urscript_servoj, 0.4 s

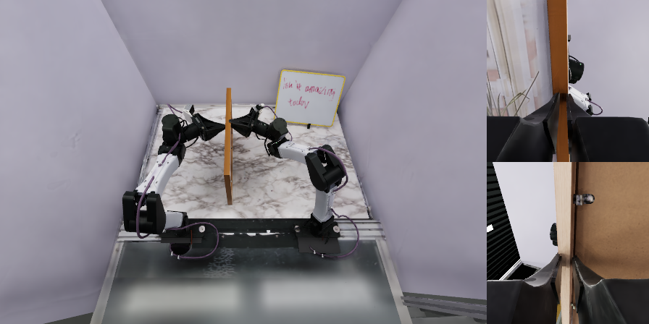R joints 32 111 70 63 -39 109, 362 75 323, 29 91 29, -1 30 -95, 16. L joints -5 74 53 20 51 -88, 336 120 329, 55 -83 -2, -1 -3 100, 10. Camera -187 38 959, 49 -1 -87, 0 -100 1
servoj([0.5657, 1.9446, 1.2190, 1.0953, -0.6796, 1.9007]) # right
rq_move(210) # right
servoj([-0.0941, 1.2952, 0.9246, 0.3522, 0.8986, -1.5353]) # left
rq_move(225) # left

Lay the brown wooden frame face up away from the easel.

servoj([0.5653, 1.9447, 1.2190, 1.0953, -0.6807, 1.9009]) # right
rq_move(255) # right
servoj([-0.0711, 1.2962, 0.9130, 0.3526, 0.9402, -1.5391]) # left
rq_move(183) # left
